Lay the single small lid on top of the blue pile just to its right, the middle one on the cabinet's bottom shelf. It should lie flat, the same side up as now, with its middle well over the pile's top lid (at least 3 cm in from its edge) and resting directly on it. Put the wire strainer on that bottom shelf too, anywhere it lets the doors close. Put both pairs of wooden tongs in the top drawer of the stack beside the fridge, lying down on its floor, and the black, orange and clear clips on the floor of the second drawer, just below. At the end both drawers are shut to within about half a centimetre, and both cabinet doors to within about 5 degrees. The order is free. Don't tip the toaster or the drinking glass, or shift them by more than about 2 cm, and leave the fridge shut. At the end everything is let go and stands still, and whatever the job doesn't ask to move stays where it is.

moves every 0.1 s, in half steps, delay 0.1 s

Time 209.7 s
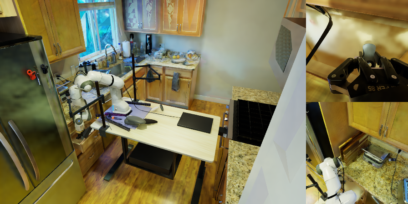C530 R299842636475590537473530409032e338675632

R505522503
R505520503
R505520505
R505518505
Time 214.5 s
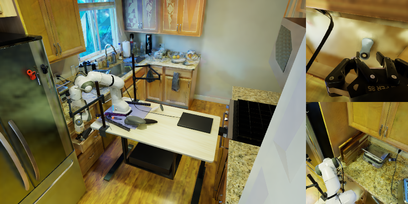C530 R297839633473589538468529410046e340674631

R483348442497514509500
R508338468494508501500
R522330486493504497500
R532326498493502495500
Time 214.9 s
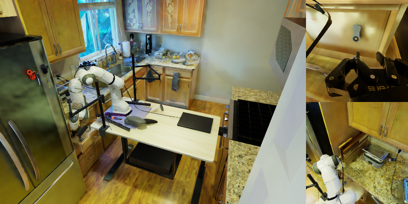C530 R293822623471588539461526412046e344660633

R537322503493500495500
R537320503493500495500
R535320502493498495500
R529320503493496495500
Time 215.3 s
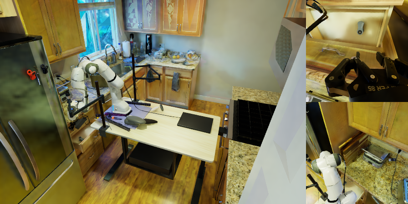C530 R296795621474590536461524411046e353638646

R523322502493496495500
R513322504491496497500
R507324503491496497500
R494326503492494499500
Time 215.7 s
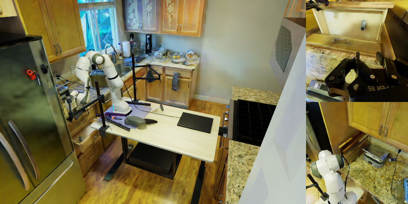C530 R298773621476591534463524410046e365624658

R488326502492494499500
R484328499492492501500
R485328495492492501500
R490330488493492505500
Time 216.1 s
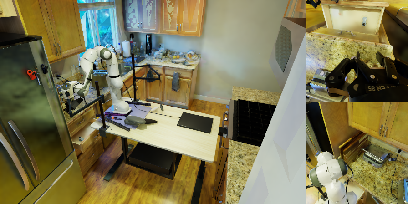C530 R297744622477593530467521408046e381615671

R493328481495492507500
R501328471496490511500
R508328464498490513500
R519328458499490516500
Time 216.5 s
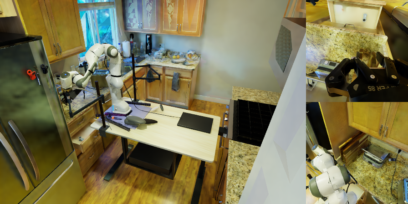C530 R297720622473592528471520406046e394613680

R524330455501490516500e565502531
R528332450501490518500e557504524
R530334450502490520500
R527334446502490522500
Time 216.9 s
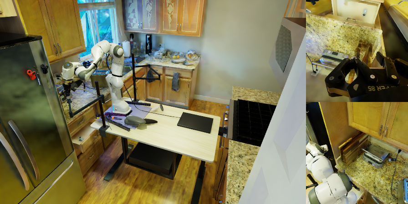C530 R303696617464589528476520405046e405613686

R524336443502492524500
R522338433503494526500
R519338425503494530500
R515342412504496534500
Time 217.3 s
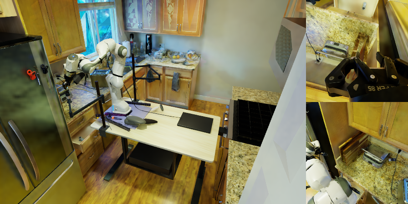C530 R310674610454584528479520404046e412614689

R510346401504500536500
R507356383503504540500
R502368364502508542500
R488412386497508531500
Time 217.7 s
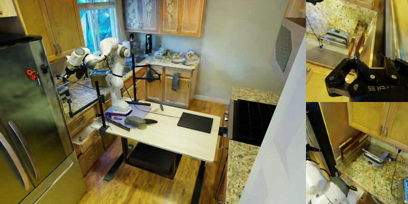C530 R316652600439573531479522405046e412614686

R477424374494508534500
R467422364493508538500
R466422358491506540500
R468432357488504537500
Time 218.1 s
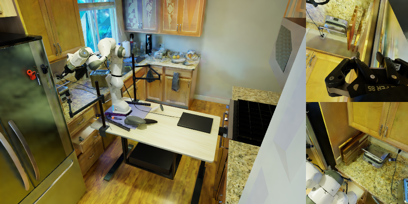C530 R317640587427559533474521406046e405613676

R467444364488504533500
R466458390488504524500
R466462390486504525500
R466462388487502527500
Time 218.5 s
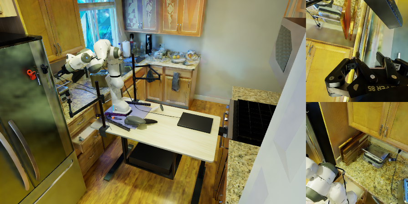C530 R316632573418546534472518406046e395615665

R466458380487500529500
R471470394486500523500
R468474392486500523500
R466472390486500525500
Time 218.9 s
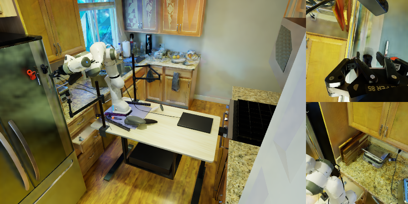C530 R313625561412535532471514405046e388618655

R466470388487500527500
R469478394486500525500
R471486406487500521500
R473490418487500519500
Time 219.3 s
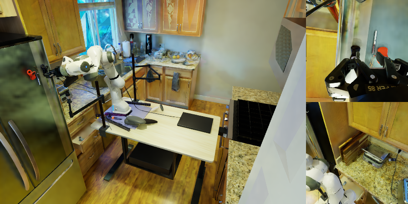C530 R311620550408524531471510405046e384624646

R477490429489500516500
R480490436488500514500
R484492444490500512500
R484492448490500512500
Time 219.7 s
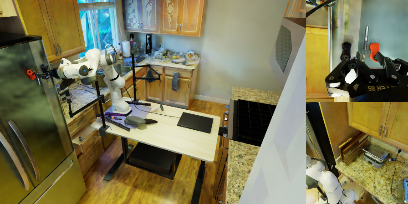C530 R308618543406518530471506405046e382628639

R485494452492500512500
R488494453494500511500
R488494453494498511500
R488496457494498509500
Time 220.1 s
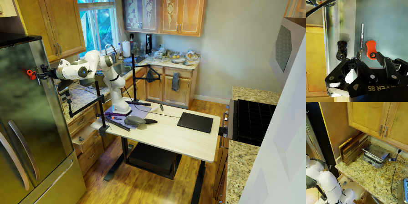C530 R307617540406516530471504404046e382630636

R491498463496498509500
R492498467495498507500
R492498469495498507500
R493498471495498507500
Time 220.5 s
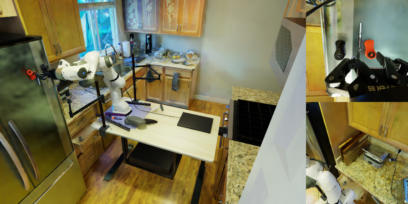C530 R307617539406514530471503404046e382632634

R493498471495498507500
R493502473495498505500
R494502479
R494500487
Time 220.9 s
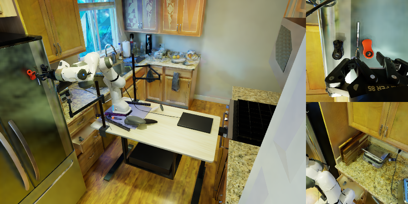C530 R307617536405512529471502404046e382633632

R495496495
R498496498
hold
hold
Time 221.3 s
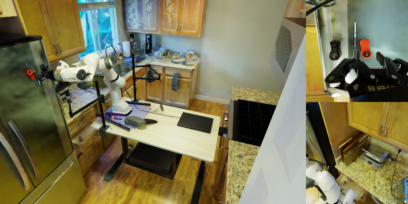C530 R306617535405512529471501404046e382635631

hold
hold
hold
hold
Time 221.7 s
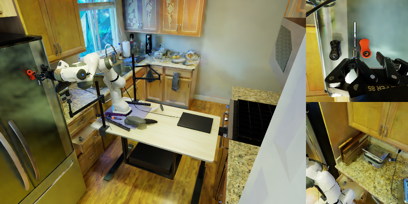C530 R306617535405512528471500404046e382635631

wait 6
R499498504
R499498504
R499498504
R472502511500504500500
R442506519500508500500
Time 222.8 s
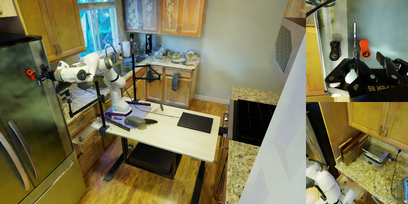C530 R306617535405512528471500404046e382635631

R429508523500510500500
R426512519500508500500
R435514512
R445514508
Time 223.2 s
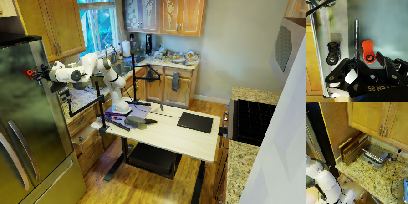C530 R297617539406511533467500406046e379635631

R462512505
R480510500
R493510495
R501508492
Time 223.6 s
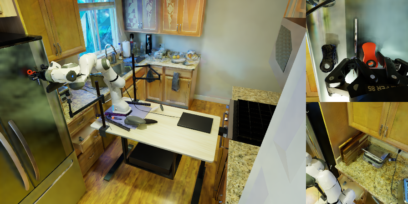C530 R291618540407511534466500406046e377635632

R501508494499498496460
R501508494499498496460
R501506494500498498460
R501502496500500498465
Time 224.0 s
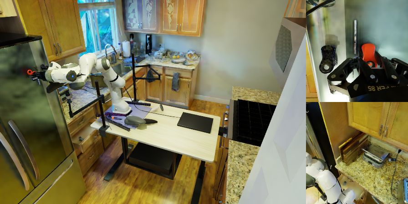C530 R291619540406511533467500406034e377635632

R501502496500500498467
R502502498500500498467
R502502498500500498467
R500500498
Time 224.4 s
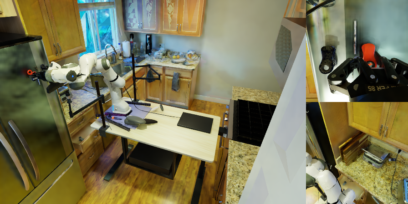C530 R291619540406512533467500406032e377635632

hold
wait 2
R507498495
R517498491500504500490
R538500485500500498490
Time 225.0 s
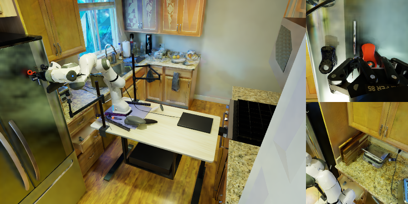C530 R291619539406513533467500406032e377636631

R559502479501496496490
R580504494503494493490
R590506512502494489490
R580504551506500487490
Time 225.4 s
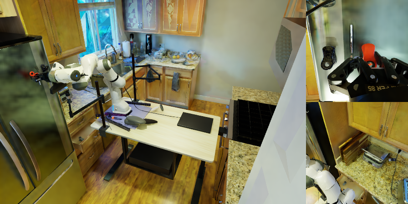C530 R299620535406515529470500404032e380636630

R566500586508504486490
R551498603508508488490
R543500614510510490490
R539502615511510492490
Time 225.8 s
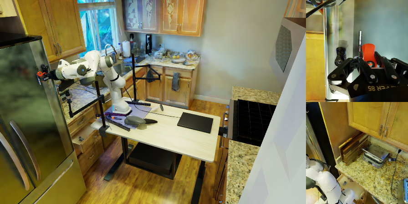C530 R308622539407524529471503404032e383631635

R536504607511510496490
R532504596510510498490
R527504584508510501490
R524506575508508501490
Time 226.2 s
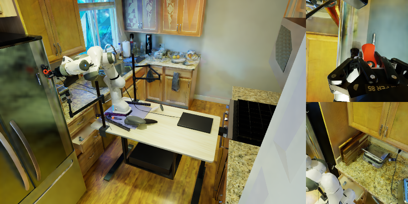C530 R313622551410530532469508405032e385624644

R520506567506508501490
R517504560506508501490
R516502556507508503490
R516502552507506503490
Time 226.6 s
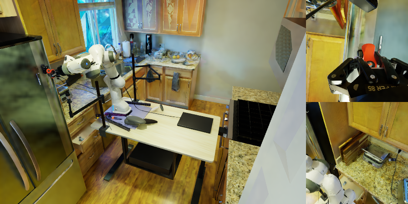C530 R315623556412532534467510406032e387621649

R515502550505506503490
R516502552504506501490
R512500547505506503490
R509500541505506503490
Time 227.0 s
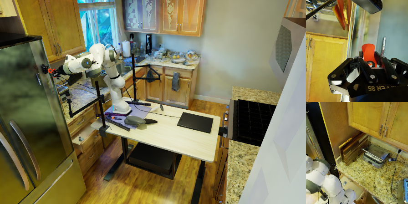C530 R316623559413533535467512406032e388620651

R506500535505506505490
R506500531505506505490
R506500531505506505490
R506500531505506505490
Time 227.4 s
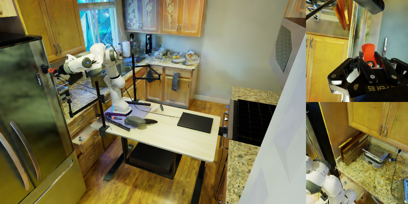C530 R317623561413533536466512407032e389620652

R505498526503504506490
R503498518
R502498510
R501498504
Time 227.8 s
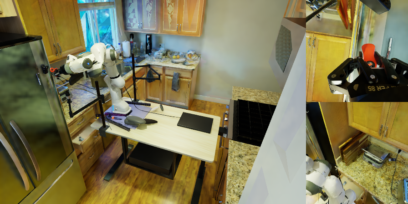C530 R317623564413531538464513408032e389619653

hold
hold
R497500496
R497500496
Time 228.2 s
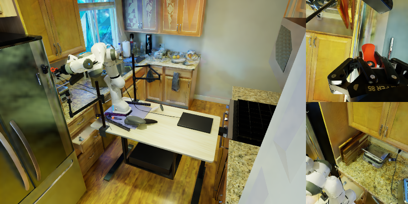C530 R318623565413531538464513408032e390619654

R497500494
R499500494
R499500494
R499500494
R499500494
R499500494
R499500494
R499500494
R499500494
R499500494
R499500494
R499500496
R499500496
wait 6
R505510528499502492490
R510522555497504482490
R513528571498504478490
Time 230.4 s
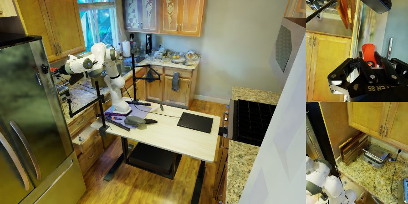C530 R318624564413532538464513408032e390618655

R513532593498504476490
R513536605498504476490
R515544615499504474490
R512538601500504478490
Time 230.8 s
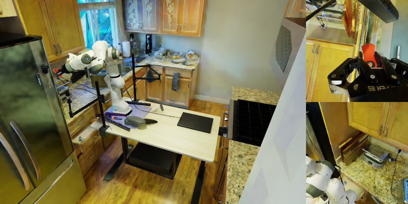C530 R319628571418543539463514408032e392616660

R510544602502504477490
R508552602502502475490
R505564607499504472490
R505554595500502478490
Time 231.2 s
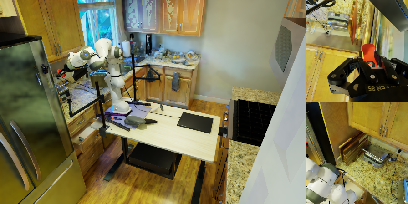C530 R320634583426554540463517409032e398614670

R501558595500502478490
R501566595500502476490
R499576598497504472490
R499564586498504476490
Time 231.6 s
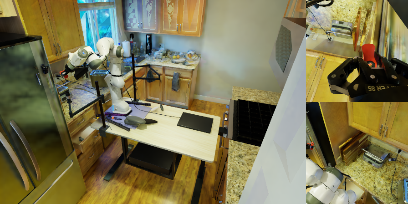C530 R320640592432561540463519409032e402613677

R497568582496502478490
R496576580496502476490
R495588582495502474490
R495574572496502478490
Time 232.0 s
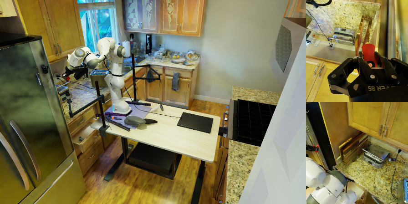C530 R317650602440569540463521409032e406613683

R490578569496502478490
R489584563494502479490
R485594564494502477490
R490580557494502481490
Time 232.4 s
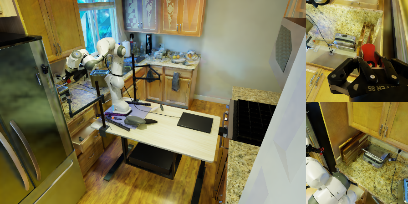C530 R314660608447575540464522410032e407613686

R487580553494502481490
R484584548493502481490
R480592546492502479490
R485578541493502483490
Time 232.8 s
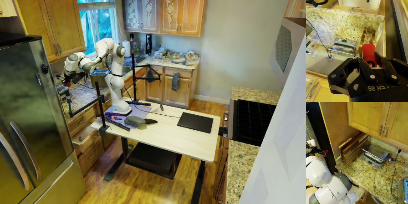C530 R310671613453580538464523409032e406613687

R485582539495502483490
R484588533495502483490
R479598530493502481490
R483586528495502483490
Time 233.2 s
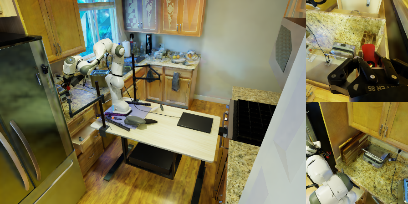C530 R305681616458583537465522409032e405613687

R483590528495502483490
R487592527495502483490
R487600527493502483490
R490586526495502485490
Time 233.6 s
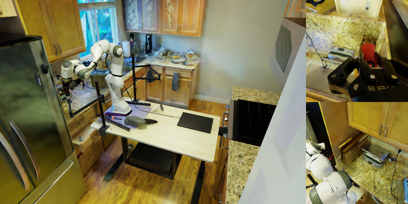C530 R301693618462586535465522409032e401612685

R492588526495502485490
R494592525495500485490
R496602525495500483490
R500586524495500485490
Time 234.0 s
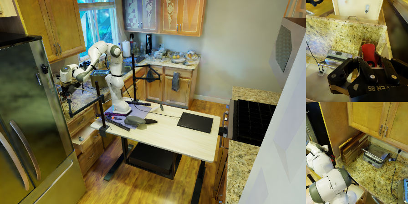C530 R297704620466588534466523409032e397612683

R502590524497500484490
R506592521498500486490
R506602521498500486490
R508586521498500488490
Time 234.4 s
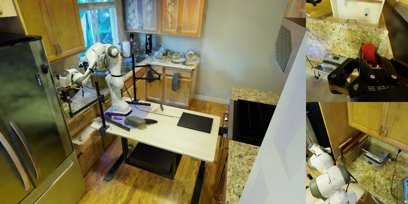C530 R296717621470589533468523408032e393613679

R510590523498500490490
R512592522499500492490
R514600522499500492490
R512582524
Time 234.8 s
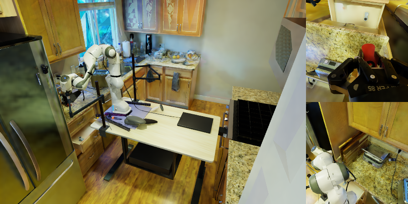C530 R296729621473591532471524407032e388613676

R516586521501502496490
R520588521504500497490
R526596520
R526582520
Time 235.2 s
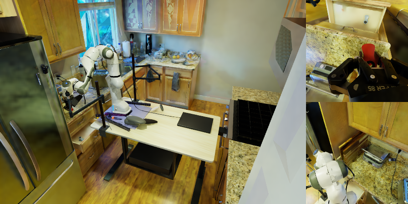C530 R297741621474591532474525407032e383615672

R528584517504500497490
R529584515504498499490
R533592512504498499490
R531578513
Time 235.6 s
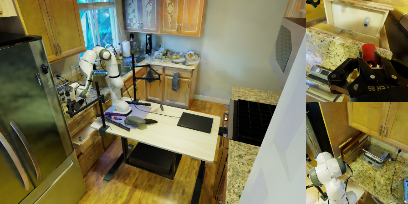C530 R300753621474591533477527407032e377617667

R531582513504500499490
R529586513506498499490
R529594513506496499490
R527580513
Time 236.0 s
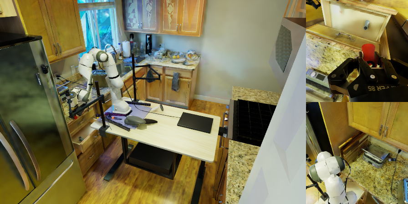C530 R303765621473590534480529406032e371620662

R519584515506498497490
R511586514506498497490
R504592513508496499490
R502580512508498499490
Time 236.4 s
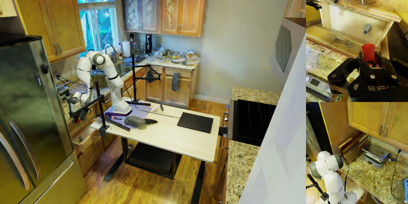C530 R306777622473590535484532407032e365625656

R494584513510496498490
R486586513509496496490
R478594514511494496490
R480578514509496496490
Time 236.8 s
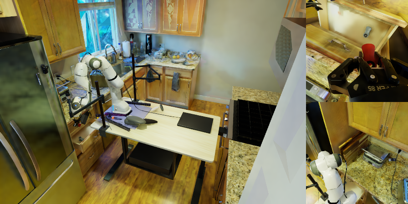C530 R306788622473589538488536407032e359631650

R475582519512496498490
R469582522512494498490
R464588527514492498490
R470572526512494498490
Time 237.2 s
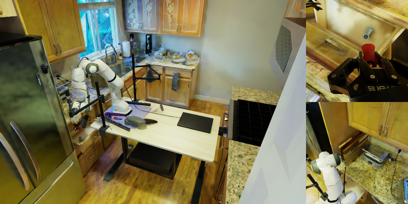C530 R302801624473587542494542409032e351642643

R476576535514496498490
R481576542516496499490
R483582550518496499490
R486566545516496501490
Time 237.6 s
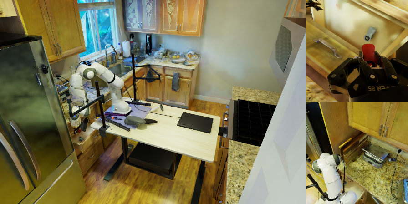C530 R299812627473585546497547412032e346652638

R494564554515498503490
R499562561516502507490e480558479
R503564571516504509490e482562479
R503552562514506508490
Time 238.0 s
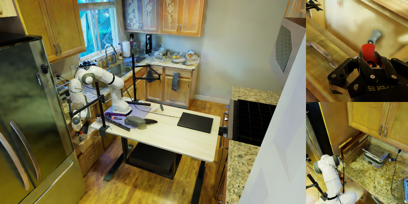C530 R298822632472582550500552414032e343660635

R507554564509508506490
R511556563503512506490
R510544553501510506490
R517546548494514503490
